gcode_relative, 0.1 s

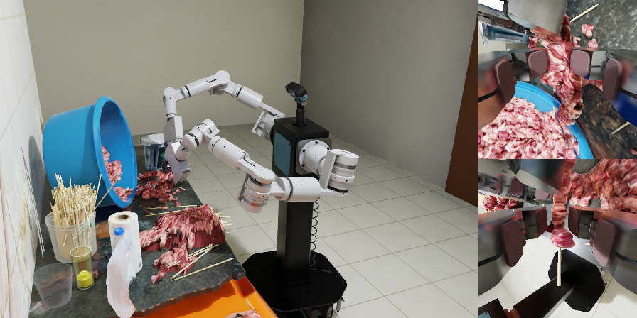R 586 -98 877, 4 65 -76, 28 -74 -62, 42. L 628 -84 873, 14 -78 -61, -21 58 -79, 21. Base. Head 0 30. Camera 787 1795 1640, -25 -91 -34, -97 26 0

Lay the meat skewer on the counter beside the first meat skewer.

T1 G91 G1 X0.4 Y0.0 Z-0.2 A0.0 B0.0 C0.0 S33.9
T2 G91 G1 X0.0 Y0.0 Z0.0 A0.0 B0.0 C0.0 S20.9
